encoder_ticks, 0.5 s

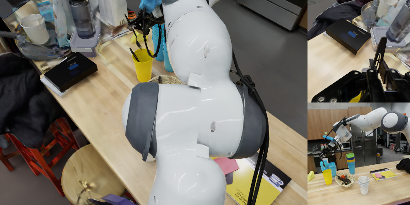R joints 27 25 16 -83 51 114 70, 605 -447 275, 72 38 -58, 57 -80 20, 13. Camera -12 23 813, 46 -42 -78, -69 -73 -1
2359,2333,2226,1101,2629,3344,2841,13

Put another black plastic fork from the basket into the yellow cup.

2352,2378,2232,1043,2656,3409,2748,0
